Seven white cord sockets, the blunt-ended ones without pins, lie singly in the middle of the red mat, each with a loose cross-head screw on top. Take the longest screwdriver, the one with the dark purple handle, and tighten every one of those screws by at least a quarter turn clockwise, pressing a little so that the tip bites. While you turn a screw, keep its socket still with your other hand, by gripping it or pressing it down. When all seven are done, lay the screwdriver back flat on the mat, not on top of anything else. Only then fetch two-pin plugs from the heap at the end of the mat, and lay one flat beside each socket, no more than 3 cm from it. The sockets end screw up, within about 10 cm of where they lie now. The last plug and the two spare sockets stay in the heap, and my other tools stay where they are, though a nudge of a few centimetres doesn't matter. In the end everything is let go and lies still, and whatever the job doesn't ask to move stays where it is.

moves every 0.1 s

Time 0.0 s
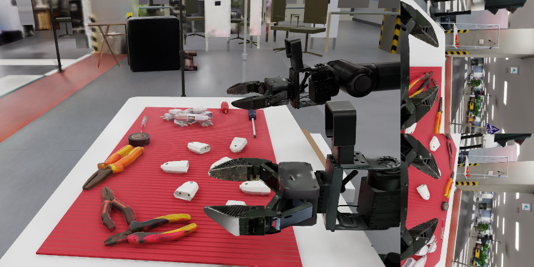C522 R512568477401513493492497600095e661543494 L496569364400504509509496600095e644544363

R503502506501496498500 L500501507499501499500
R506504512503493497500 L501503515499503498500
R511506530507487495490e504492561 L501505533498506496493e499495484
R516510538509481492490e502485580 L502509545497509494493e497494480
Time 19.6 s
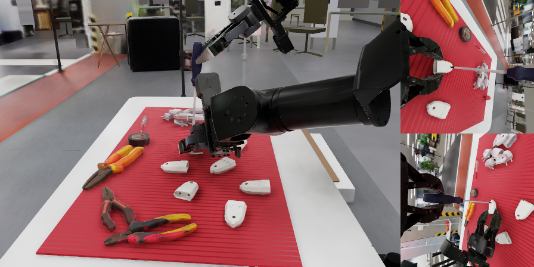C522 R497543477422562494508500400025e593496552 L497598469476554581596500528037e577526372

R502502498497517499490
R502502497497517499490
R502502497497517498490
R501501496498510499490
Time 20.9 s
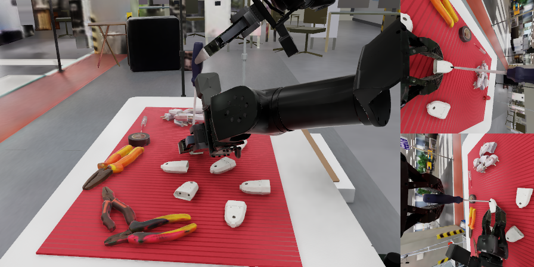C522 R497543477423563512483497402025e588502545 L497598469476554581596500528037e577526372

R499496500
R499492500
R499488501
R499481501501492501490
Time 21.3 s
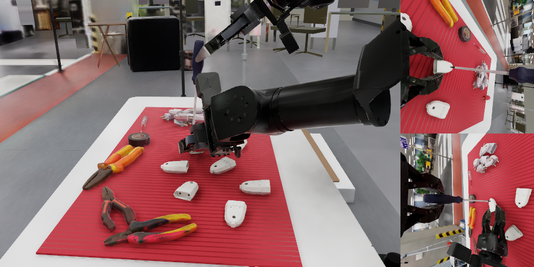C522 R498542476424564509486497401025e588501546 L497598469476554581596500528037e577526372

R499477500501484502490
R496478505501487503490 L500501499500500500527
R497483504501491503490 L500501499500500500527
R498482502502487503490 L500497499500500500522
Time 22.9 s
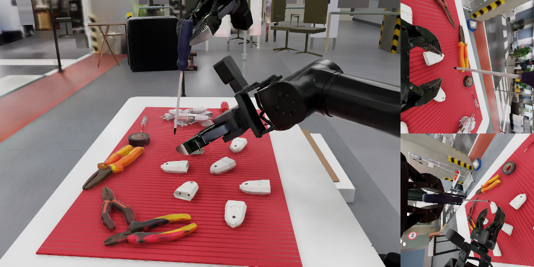C522 R491529452448560439580508440025e584484548 L489589448422554532539501592063e596538367

R489501473502482502490 L496501480501472499500
R490499478502486502490 L497501486502479500500
R491499486502491502490 L498502490501487500500e501502511
R494498494500496501490 L499503492500493499500e496499501
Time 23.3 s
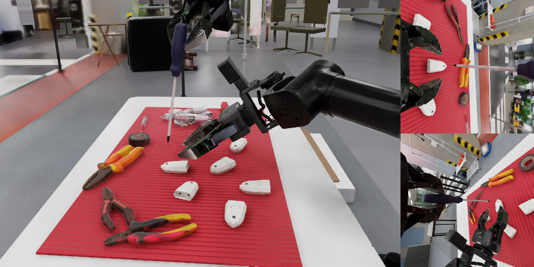C522 R488530443459561432589510456025e578483542 L488589443417554511513499599063e600542375

R496498500
R498498501 L499500498
R498497501
R498497501
R498498501
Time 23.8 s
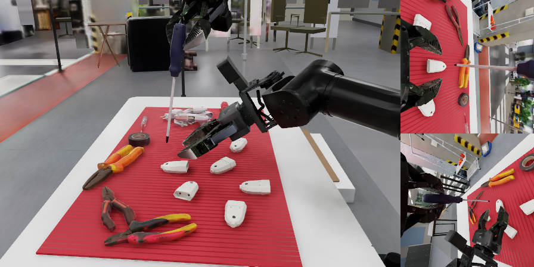C522 R488530443460561432589510456025e577483542 L487589442417555510512500599063e600541375

R499498501
R499498501
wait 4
R500500500501497501490 L500508500
R500500500502493501490 L500516500
R500501500502493500490 L501520501
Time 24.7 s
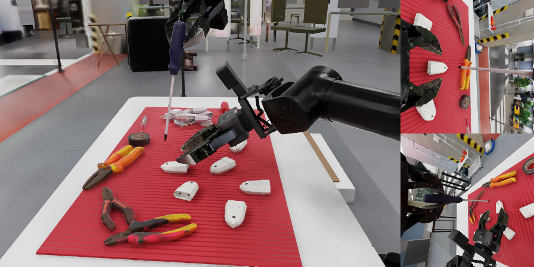C522 R488529444463561430592512462025e577482541 L487593441416554510511500599063e600541375

R500501499501493500490 L502519503
R501502499501492500490 L502514503e495497498
R500503500502493500490 L502510502e493497496
R500502499502493500490 L499504500499501501463
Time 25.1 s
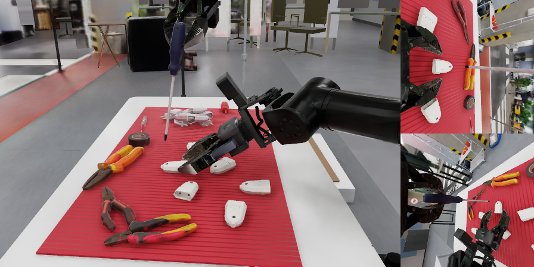C522 R488529443470563428595514473025e576481540 L487598442417554510512500599060e598541375

R501501498501492500490 L500501500499501500463
R500501499501493500490 L500500501500501500471
R500502500501493500490 L500499501500500500489
R500501499501493500490 L500499501500503500490
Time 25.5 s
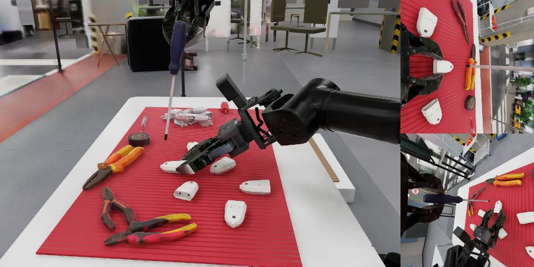C522 R488529443477563426597514482025e574480538 L487598442417555510512500599037e598541375

R500502500502493500490 L499499501500507500490e491493483
R501501499502492501490 L497499497500514500490e487488470
R500502499502493500490 L495498496500521501490
R500507500501493500490 L495498493499523501490
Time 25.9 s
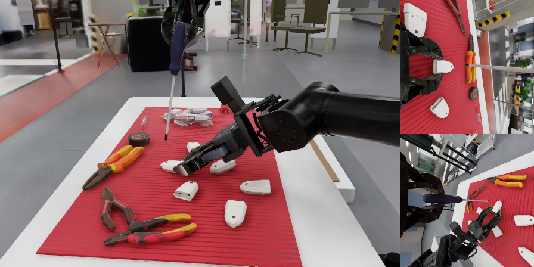C522 R489529443486565425599516495025e572480535 L487599442422555531536499593037e594536363

R500509499501493500490 L495498493499523501490
R501514501502493499490 L494498493499524501490
R501513499502492500490 L493500492499524501490
R500513500502493500490 L493500491499523501490
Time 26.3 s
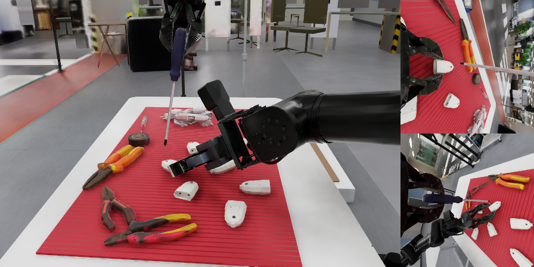C522 R489533443494567426598516507025e570481530 L486598441438554558568499573037e587528355

R500513500501493500490 L493500491499523501490
R501513499501493500490 L493500491498523501490
R501514500502493499490 L492500491498523501490
R501513500502493500490 L493499495499522500490
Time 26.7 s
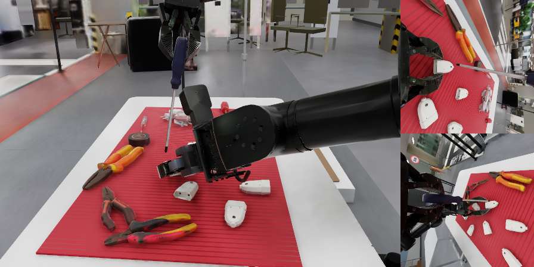C522 R489537443502568427597517518025e567483524 L485598439463554575590500545037e579523358

R500513500501493500490 L492500495499521500490
R501511500501495499490 L493500495499514501490
R500509500 L493501495499508500490
R500505500 L498502498500504499490e488493537
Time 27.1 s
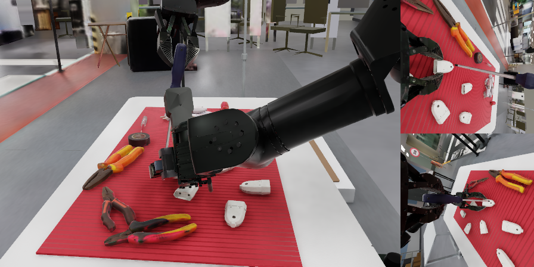C522 R489540443506569428596517523025e566485520 L483598437478554581597500526037e570519374

R501504499 L498500501
R502502498
R502502499
R501502499
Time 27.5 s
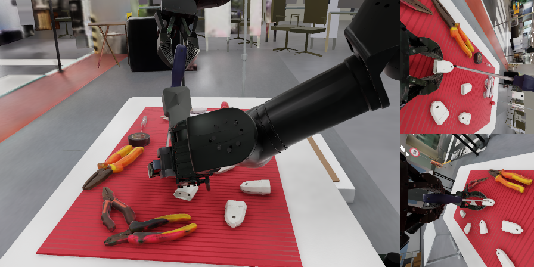C522 R489541443506569428596517523025e566485520 L483598437478554581597500526037e569518377

R501502499
hold
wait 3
R502501501
R503501503
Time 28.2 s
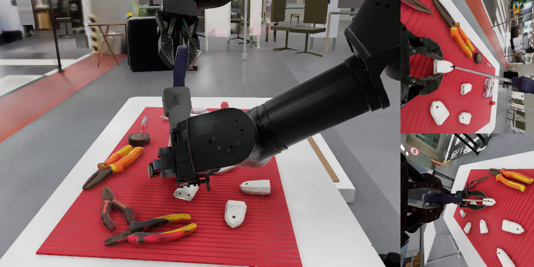C522 R490541443507569428596516524025e566485520 L483598437478554581597500526037e569518377

R501502504
R499502503
hold
hold
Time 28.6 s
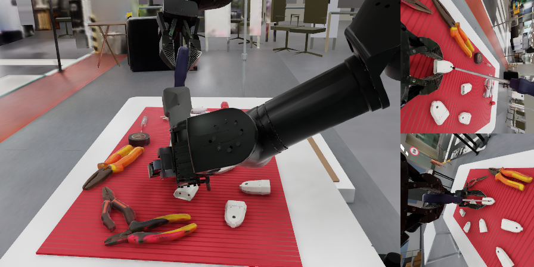C522 R490542444506569428596516524025e566485520 L483598437478554581597500526037e569518377

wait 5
R499501501
R499503502
R500504501
R500504500
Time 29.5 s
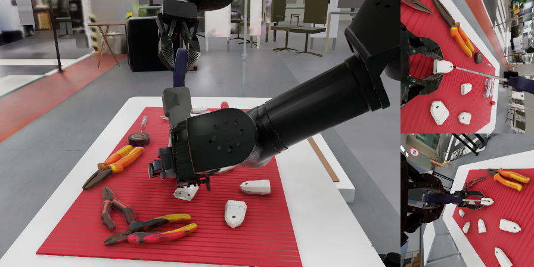C522 R490543444506569428596516523025e566486520 L483598437478554581597500526037e569518377

R501503499
R501502500
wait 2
R501500499
R501498498
R501496498
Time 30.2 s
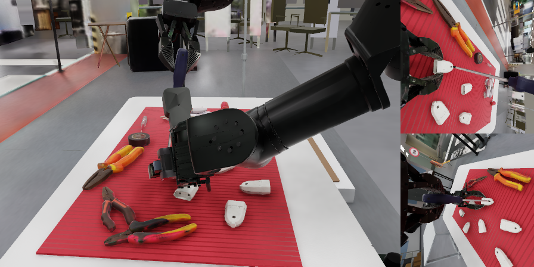C522 R490543444506569428596516523026e566486520 L483598437478554581597500526037e569518377

R500495499
R500494500
R500492500
R500493500
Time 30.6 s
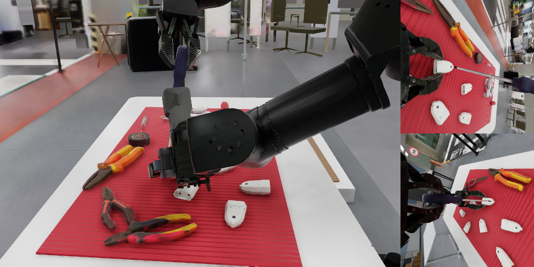C522 R490541444506569428596516523026e566485521 L483598437478554581597500526037e569518377

R500496500
R500498500
R500498500
hold
hold
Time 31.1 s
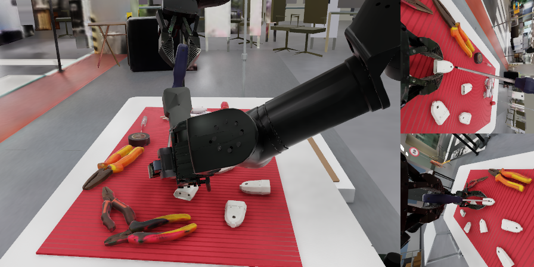C522 R490540444506569428596516524026e566485521 L483598437478554581597500526037e569518377

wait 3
R500503499
R501507499
R501507499
R500507499
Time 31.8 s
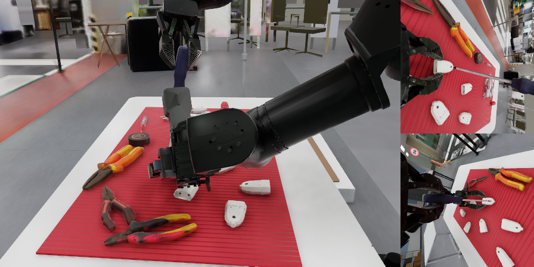C522 R490542444506569428596516523026e566485521 L483598437478554581597500526037e569518377

R499504500
R500503499
R501502499
R501502499
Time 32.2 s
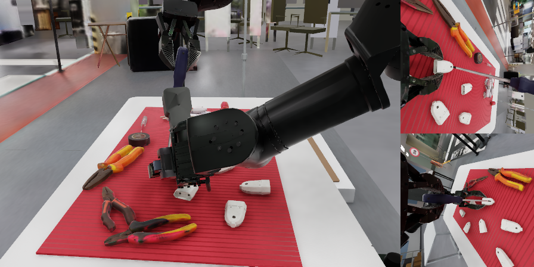C522 R490542444506569428596516523026e566486520 L483598437478554581597500526037e569518377

R500502499
R500502500
hold
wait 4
R501501499
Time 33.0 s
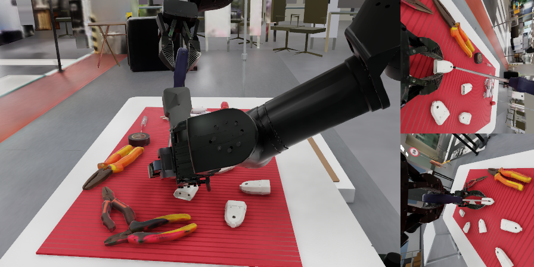C522 R490542444506569428596516523026e566486520 L483598437478554581597500526037e569518377

R501503499
R500504500
R500504501
R500503501
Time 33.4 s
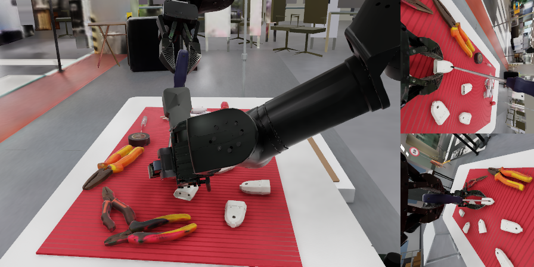C522 R490543443506569428596516524026e566486520 L483598437478554581597500526037e569518377

R500502501
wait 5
R499502501500504500490
R499502502499508500490
R500502502498513499490
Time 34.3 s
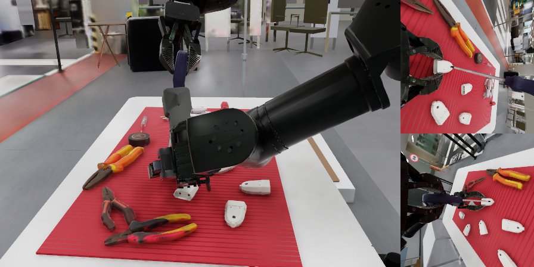C522 R490544443502568427597517518025e567486523 L483598437478554581596500526037e569518377

R500502502497517499490
R501501501498518499490
R502501501498518499490
R502501501497518499490
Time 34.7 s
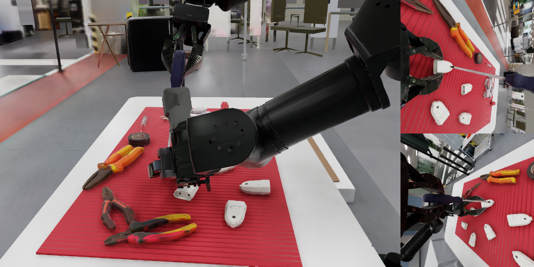C522 R488544443480565426598515486025e574486535 L483598437478554581596500526037e569518377

R502502501497519499490
R502502501497518498490
R503501501497518498490
R503502501498519498490
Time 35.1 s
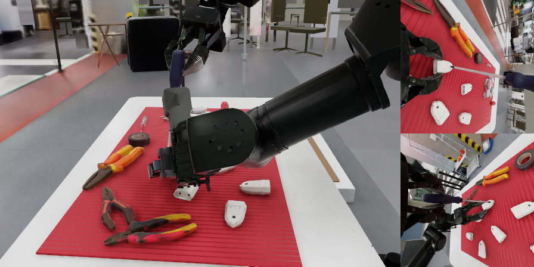C522 R487544444462562431591513461025e578489540 L483598437478554581597500526037e569518377

R503502501498518499490
R503501501497518499490
R502501501497518498490
R502501501497518498490
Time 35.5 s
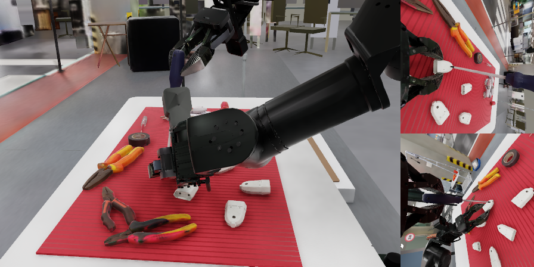C522 R487544444445560442577510436025e580493541 L483598437478554581597500526037e569518377

R502501500497518498490
R502501499497518499490
R502501499497518499490
R502502499496518498490
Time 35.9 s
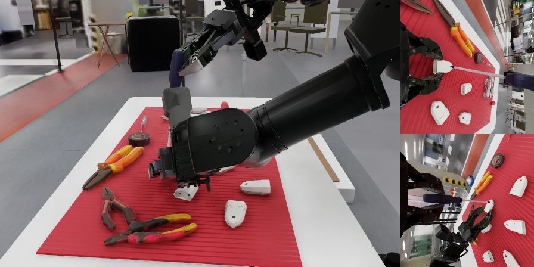C522 R487544445430559460553505415025e581500538 L483598437478554581597500526037e569518377

R502501499496518498490
R502501499497518499490
R502502498497518499490
R502502499497519498490
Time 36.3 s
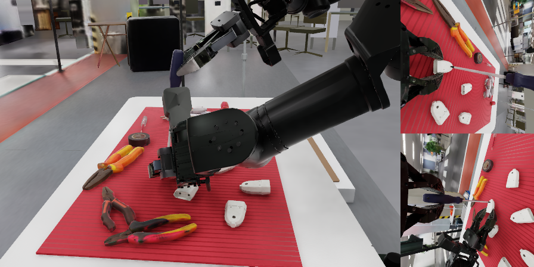C522 R486544446421558479526501403026e580508531 L483598437478554581597500526037e569518377

R502502499496518498490
R502502499496518498490e501521474
R502502499497518498490e500520471
R501502499496519499490
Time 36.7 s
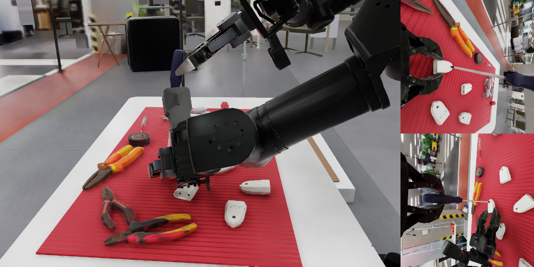C522 R487544447419559499498496400026e580515521 L483598437478554581597500526037e569518377

R501501499496519499490
R501500498498510499490
R500499498
R499498501
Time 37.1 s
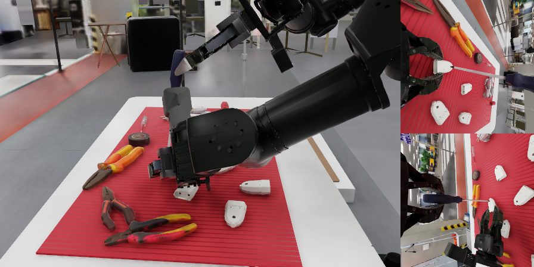C522 R487544446420559508485493401026e580518514 L483598437478554581597500526037e569518377

R499499501
hold
hold
R499499501
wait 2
R499497501
R499495501
R499491501
R500489501
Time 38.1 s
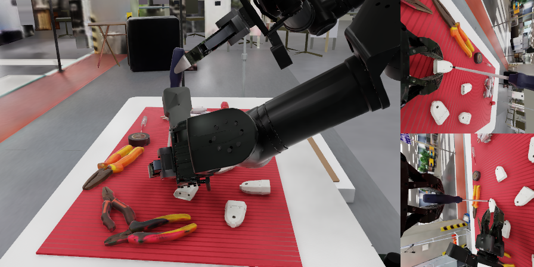C522 R487543446420560508485494401026e579518514 L483598437478554581597500526037e569518377

R501484500500492500490
R502480499501484500490
R499479504502487502490 L499501499500500500527
R499484501501489502490 L499501499500500500527
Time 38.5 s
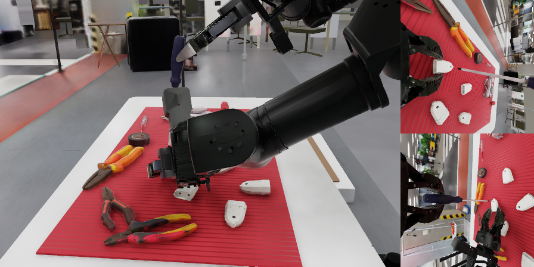C522 R488536446420560494504495400026e578512523 L483598437478554581597500526048e569518376

R499485498501485501490 L499495500500500500522e504502480
R497480500502482501490 L500489500500500501509e506502465
R497476501503481501490 L499478498501498501500e509499453
R498477500503480501490 L507481496498499500500
